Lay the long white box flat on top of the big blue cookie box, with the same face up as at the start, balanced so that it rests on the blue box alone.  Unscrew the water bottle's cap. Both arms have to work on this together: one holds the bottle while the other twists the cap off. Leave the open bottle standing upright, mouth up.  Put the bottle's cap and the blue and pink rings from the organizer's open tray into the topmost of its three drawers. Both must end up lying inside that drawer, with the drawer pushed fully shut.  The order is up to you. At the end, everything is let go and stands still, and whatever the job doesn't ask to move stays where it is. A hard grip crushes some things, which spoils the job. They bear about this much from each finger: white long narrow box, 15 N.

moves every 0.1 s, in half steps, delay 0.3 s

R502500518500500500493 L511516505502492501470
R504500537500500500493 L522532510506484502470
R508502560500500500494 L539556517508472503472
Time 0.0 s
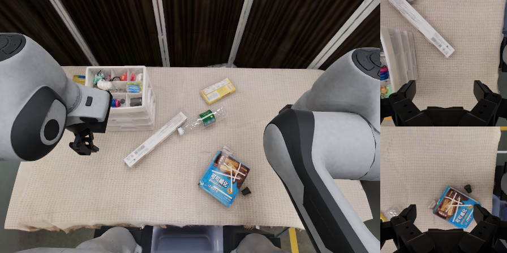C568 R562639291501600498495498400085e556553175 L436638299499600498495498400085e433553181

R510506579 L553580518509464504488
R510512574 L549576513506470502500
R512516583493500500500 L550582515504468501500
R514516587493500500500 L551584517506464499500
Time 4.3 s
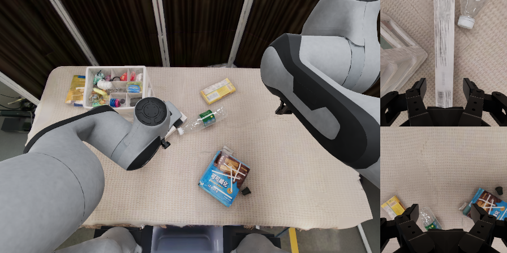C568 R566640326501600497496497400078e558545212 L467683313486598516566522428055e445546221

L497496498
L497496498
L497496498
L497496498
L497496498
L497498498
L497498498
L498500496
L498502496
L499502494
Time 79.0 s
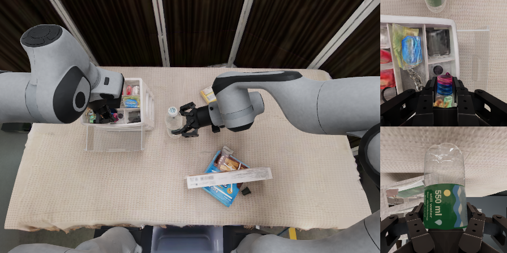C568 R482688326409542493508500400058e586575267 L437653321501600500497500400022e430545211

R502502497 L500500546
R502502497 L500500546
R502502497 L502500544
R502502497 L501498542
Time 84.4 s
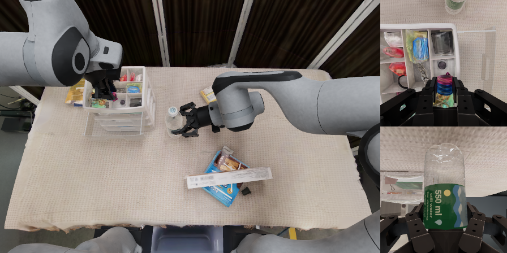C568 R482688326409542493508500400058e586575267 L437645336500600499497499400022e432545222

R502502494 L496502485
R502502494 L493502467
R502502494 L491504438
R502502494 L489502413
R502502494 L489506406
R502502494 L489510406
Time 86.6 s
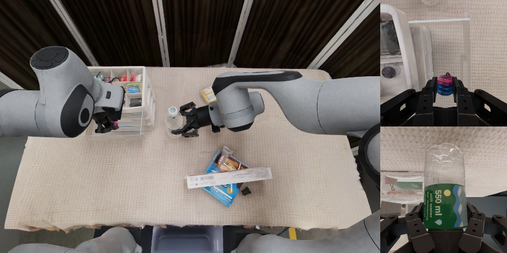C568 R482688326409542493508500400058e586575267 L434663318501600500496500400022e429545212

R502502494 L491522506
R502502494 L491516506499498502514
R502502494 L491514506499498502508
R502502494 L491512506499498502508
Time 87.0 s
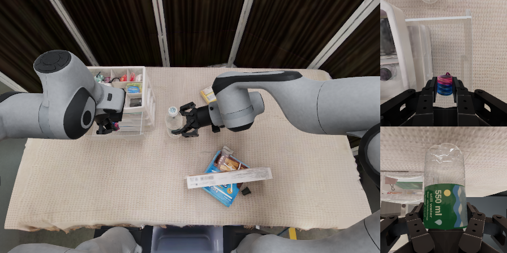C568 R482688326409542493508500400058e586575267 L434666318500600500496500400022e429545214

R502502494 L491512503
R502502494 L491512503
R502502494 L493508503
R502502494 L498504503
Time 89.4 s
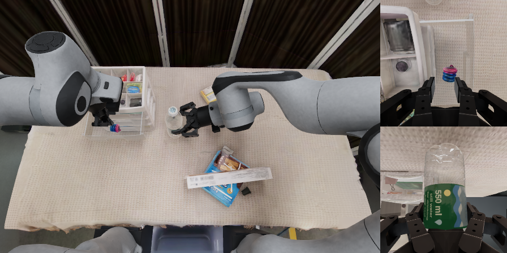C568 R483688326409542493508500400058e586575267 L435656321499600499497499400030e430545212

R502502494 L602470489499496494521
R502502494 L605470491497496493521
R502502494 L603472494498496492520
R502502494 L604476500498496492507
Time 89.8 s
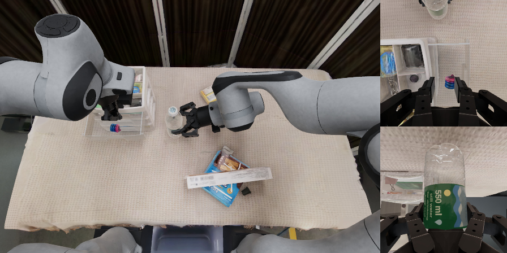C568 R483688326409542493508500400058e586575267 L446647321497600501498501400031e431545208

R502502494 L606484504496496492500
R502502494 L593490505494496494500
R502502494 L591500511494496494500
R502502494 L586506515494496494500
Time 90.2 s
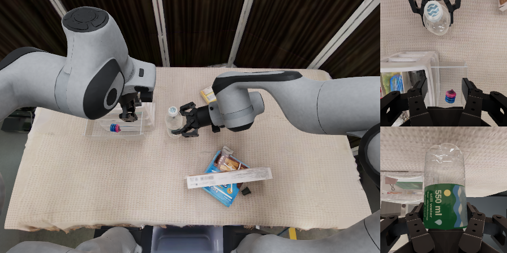C568 R483688326409542493508500400058e586575267 L459643321497600502499502400052e432545209

R502502494 L579508515494496491500
R502502494 L563506511496498492500
R502502494 L554504510496498492500
R502502494 L548504508496498492500
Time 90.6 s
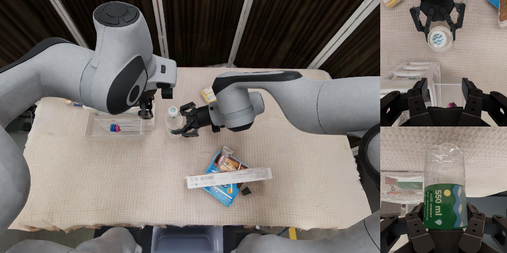C568 R483688326409542493508500400058e586575267 L471643323497600502500502400052e434545213

R502502494 L546502507497498493500
R502502494 L544502506497498493500
R502502494 L543502505497498493500
R502502494 L538500504498498492500
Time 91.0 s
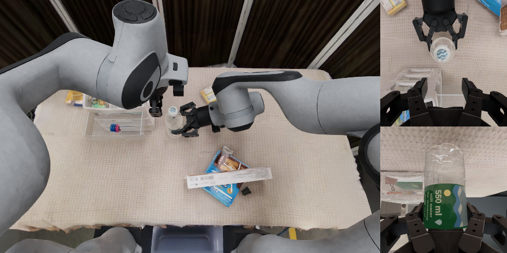C568 R483688326409542493508500400058e586575267 L477644325497600501499501400052e436545218

R502502494 L537500503498498492500
R502502494 L537500503498498492500
R502502494 L534500503498496492500
R502502494 L531500501498496492500
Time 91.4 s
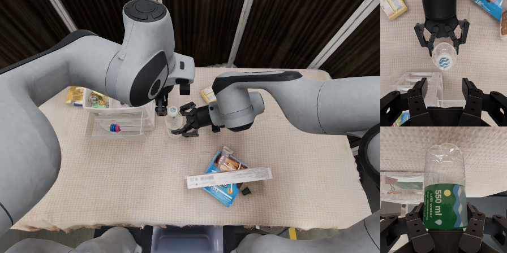C568 R483688326409542493508500400058e586575267 L480645326497600500499500400052e437545220

R502502494 L526500501500498493500
R502502494 L523498498500498493500
R502502494 L520498499500498493500
R502500494 L518496498500498493500
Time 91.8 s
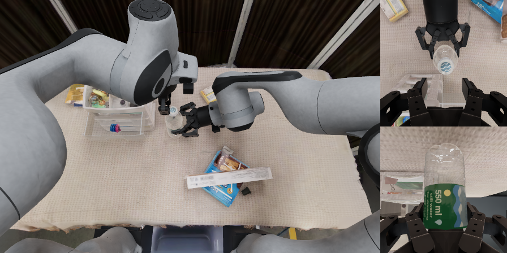C568 R483688326409542493508500400058e586575267 L482645327497600500500500400052e438545222

R502502494 L518496498500498493500
R502502494 L516496498499498494500
R502500494 L510498499
R502500494 L504498501
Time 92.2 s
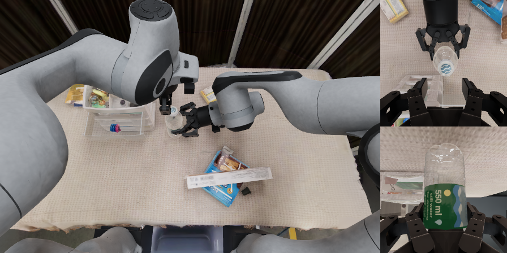C568 R483688326409542493508500400058e586575267 L483645327498600500500500400052e438545222

R502500494
R502500494
R502500494
R502500494
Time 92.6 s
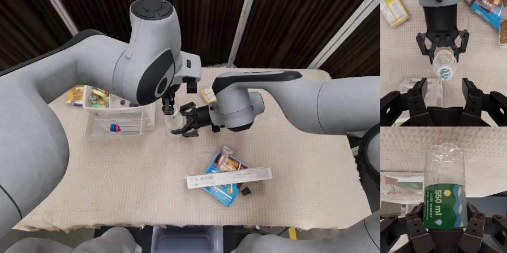C568 R483688326409542493508500400058e586575267 L485645326500600500500500400052e438545222

R502500494
R502500494
R502500494
R502500494
R502500494
R502500494 L501510498
R502500494 L504522498
R502500494 L507536497
R502500494 L507544497
R502500494 L505538496
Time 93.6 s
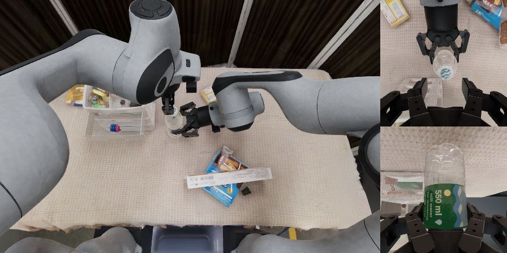C568 R483688326409542493508500400058e586575267 L485645326500600500501500400052e438545223

R502500494 L502538494
R502500494 L499532494
R502500494 L497530493
R502500494 L497522493
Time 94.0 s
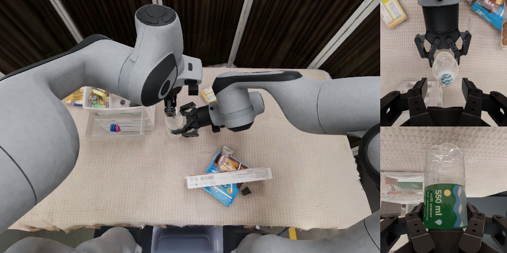C568 R483688326409542493508500400058e586575267 L486650327500600499500499400052e439545225

R502500494 L496522492
R502500494 L496522492
R502500494 L496524492
R502500494 L496526492
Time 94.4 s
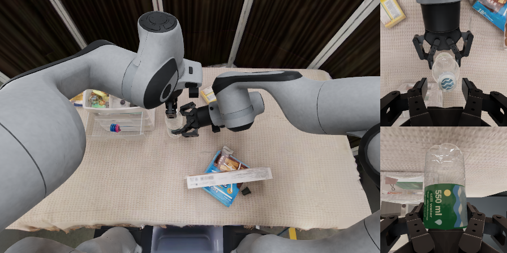C568 R483688326409542493508500400058e586575267 L486653327500600498500498400052e440546227

R502500494 L497520493
R502500494 L497514493
R502500494 L497508493
R502500494 L497506493
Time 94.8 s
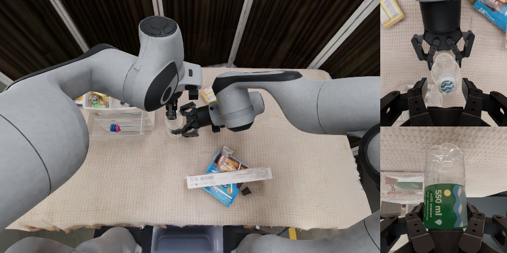C568 R483688326409542493508500400058e586575267 L486656327500600498500498400052e440546228

R502500494 L497504493
R502500494 L496504492
R502500494 L496502492
R502500494 L497498493
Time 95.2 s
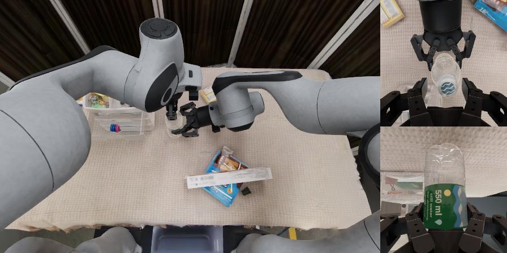C568 R483688326409542493508500400058e586575267 L487657327500600499501499400052e440546229

R502500494 L496496495
R502500494 L495492497
R502500494 L494492498
R502500494 L494492498
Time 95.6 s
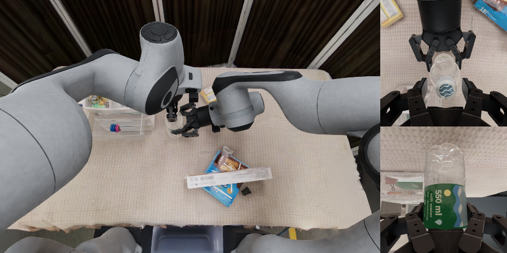C568 R483688326409542493508500400058e586575267 L487658326500600499501499400052e440546228

R502500494 L494494498
R502500494 L494498498
R502500494 L496500499
R502500494 L496502499
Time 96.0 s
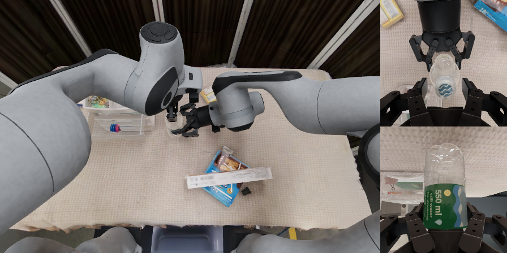C568 R483688326409542493508500400058e586575267 L487657326500600500501500400052e440546228

R502500494
R502500494
R502500494
R502500494
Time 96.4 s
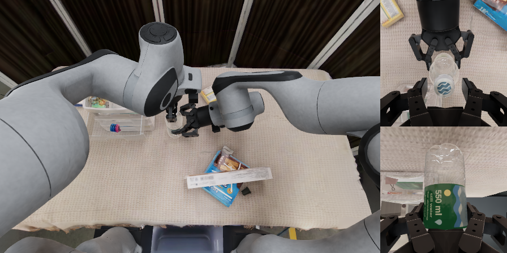C568 R483688326409542493508500400058e586575267 L486657326500600500501500400052e440546227

R502500494
R502500494
R502500494 L502500501500500500460
R502500494 L502500501500500500460
R502500494 L501500503500500500460
R502500494 L501500503500500500466
R502500494 L500500500500500500471
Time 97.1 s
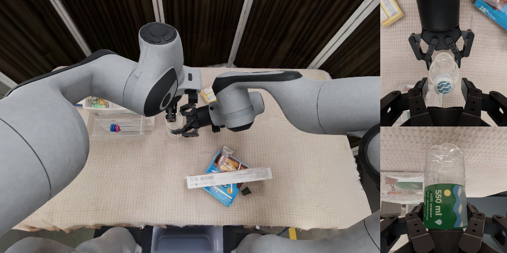C568 R483688326409542493508500400058e586575267 L486657326500600500501500400042e440546227

R502500494 L500500500500500500471
R502500494 L500500500500500500471
R502500494
R502500494
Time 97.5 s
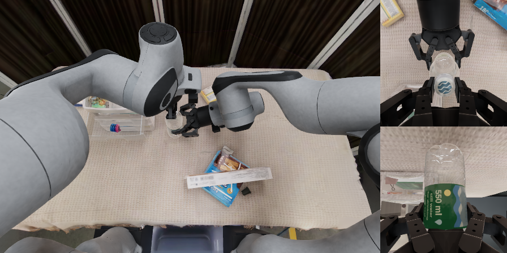C568 R483688326409542493508500400058e586575267 L486657326500600500501500400029e440546227

R502500494
R502500494
R502500494 L500500500500464500490
R502500494 L500500500500428500490
R502500494 L500500500500400500490
R502500494 L500502500498390499490
R502500494 L502502501498386499490
R502500494 L502502501499384497490
R502500494 L502502501499384497490
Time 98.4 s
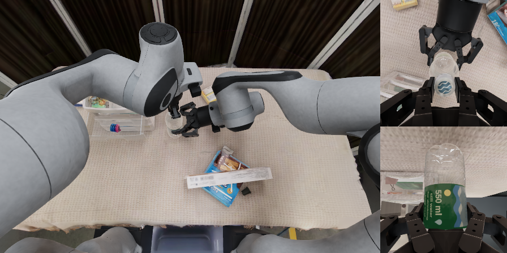C568 R483688326409542493508500400058e586575267 L486657326500600500536501407029e440546227

R502500494 L500502500499384497490
R502500494 L500502500499382497490
R502500494 L502502501499382497490
R502500494 L500502500499418497490
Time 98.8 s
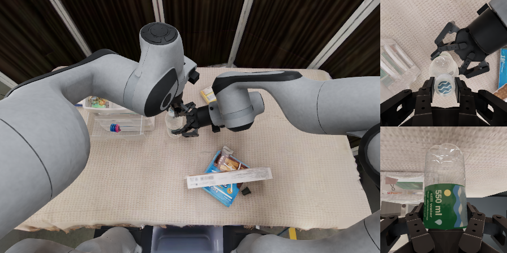C568 R483688326409542493508500400058e586575267 L486657326499600501583501445029e440546227

R502500494 L500506500497454498490
R502500494 L500486500497480498490
R502500494 L501464498497492498490
R502500494 L501466498
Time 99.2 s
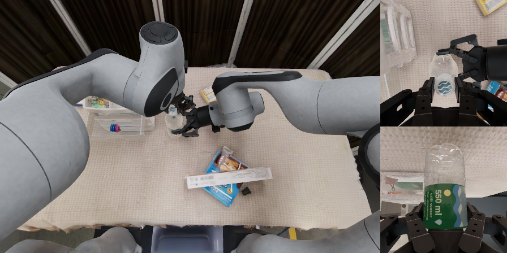C568 R483688326409542493508500400058e586575267 L486656326499600502600501495029e440546226

R502500494 L501468498
R502500494 L501478498
R502500494 L501486498
R502500494 L504490498
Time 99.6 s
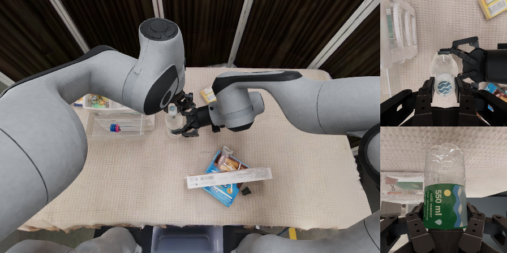C568 R483688326409542493508500400058e586575267 L486654326499600501600501500029e440546226

R502500494 L507492497
R502500494 L507492497
R502500494 L506494499
R502500494 L506496499
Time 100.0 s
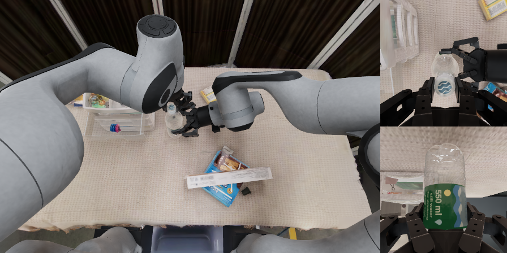C568 R483688327409542493508500400058e586575267 L485653326499600501600501500029e440545225

R502500494 L504498498
R502500494
R502500494
R502500494
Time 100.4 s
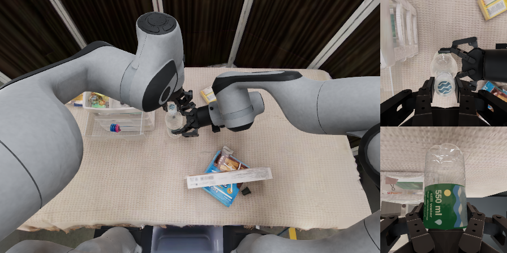C568 R483688327409542493508500400058e586575267 L486652326500600500600500501029e440545225

R502500494
R501500496 L497486501
L496472499
L467466495
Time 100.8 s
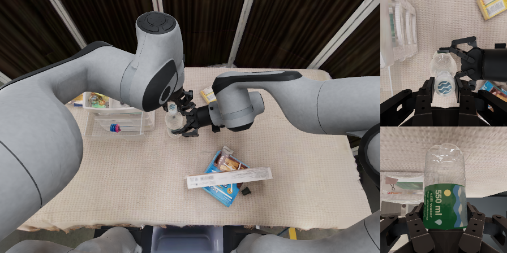C568 R483688327409542493508500400058e586575267 L486652326500600500600500501029e439545224

L440466489
L415480484
L399496478
L400508474
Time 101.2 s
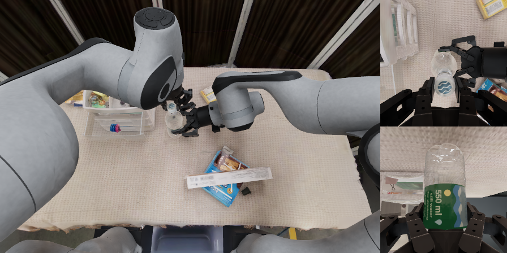C568 R483688327409542493508500400058e586575267 L485649326500600500600500500029e439545223

R501500496500500500528 L401516467
R501500496500500500528 L404516467
R501500496500500500528 L409516470
R499496494500498500520 L408518472
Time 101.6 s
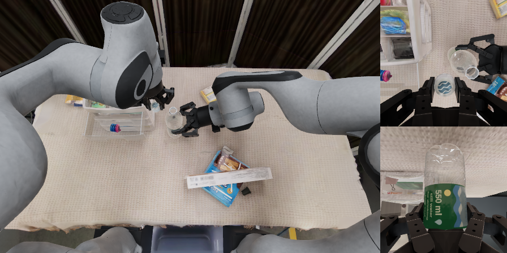C568 R483688327409542493508500400058e586575267 L471646324500600499600500500029e436545217

R494492494499498502507 L404522474
R493490496 L418522479
R495490497 L431536485506500502490
R497490498 L443550488507500504490
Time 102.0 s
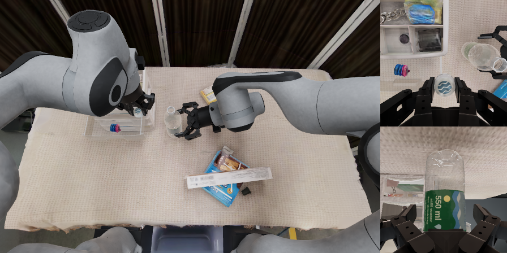C568 R483689327410543494507501400085e586575268 L458648320501600498600499501029e434545211

R498490499 L458570494507502504490
R500492500 L471586497506502506490
R513488502 L480594501504502505490
R524482504 L484602506503502507490
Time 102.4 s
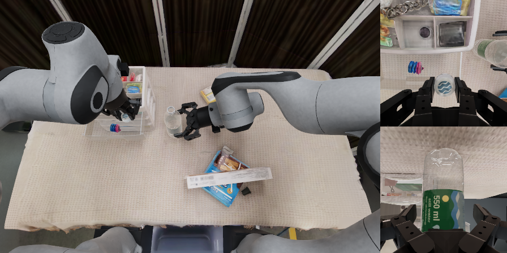C568 R483689326410543493508501400085e585575268 L449652318503600498600497501029e432545209

R544474506 L486598510501502506490
R560468507 L487594513501502506490
R574460504 L488570514501502506490
R575460500 L488546514501502506490
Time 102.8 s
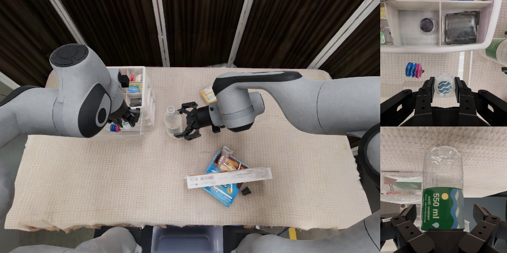C568 R483687326409541493508501400085e586575267 L447662316503600500600497502029e433545211

R564466495496500495500 L488528514501504506490
R553470492496500495500 L489518512504504505514
R543474490496500495500 L488514514504502505509
R536478490496500495500 L489514512504502505509
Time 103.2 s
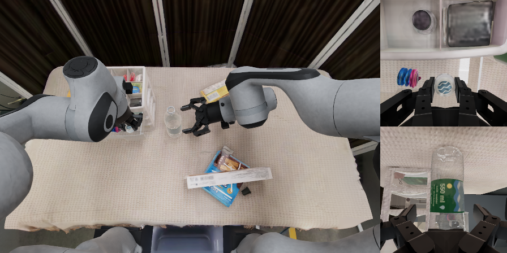C568 R492682328409540493508502400085e588571262 L447670316502600499600498502029e433545217

R531482490497500493500 L489516509
R527484492497500493500 L494516506
R524486492496500495500 L496512502
R523486491 L500506500
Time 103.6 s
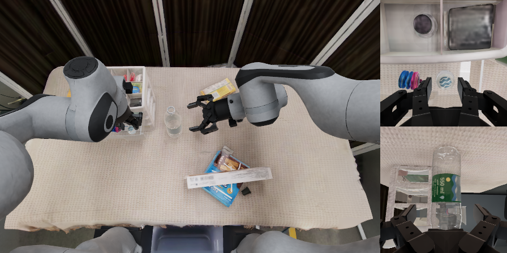C568 R498678329409540493508502400085e587567258 L446671317501600500600499501039e434545218

R522486493 L499504497
R523486494 L499504497
R519490493 L499504497
R514494493 L499504497
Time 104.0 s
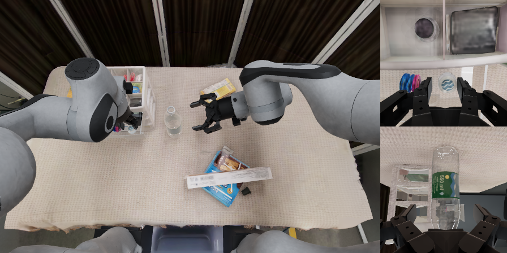C568 R500676329409541493508501400085e587565256 L446672318501600501600499500038e434545219

R510496492 L499504497
R507498493 L499504497
R504498493 L499504497
R503498495 L499504497
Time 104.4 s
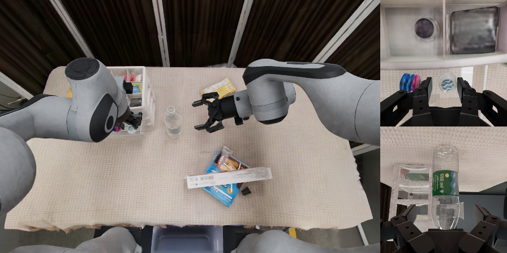C568 R502675329409541493508501400085e586564254 L446672318501600501600499500038e434545219

L499504497
L499504497
L499504497
L499504497
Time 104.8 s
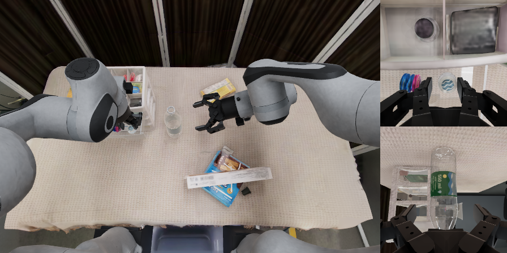C568 R503674328410542492508500400085e586563254 L446672318501600501600499500038e434545219

L499504497
L499504497
L499484497
L499466497
L497436493
L496406488
L486396467
L476396446
